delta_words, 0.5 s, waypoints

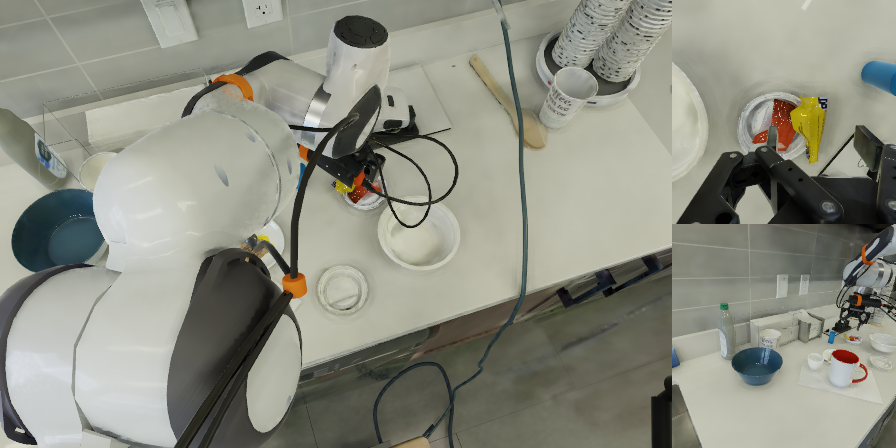R 21 762 471, -3 100 2, -79 -3 61, 67. Camera 846, 0 91 42, 100 0 0

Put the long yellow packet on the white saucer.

R left 2 down 56 near 1 cw 1 open 1
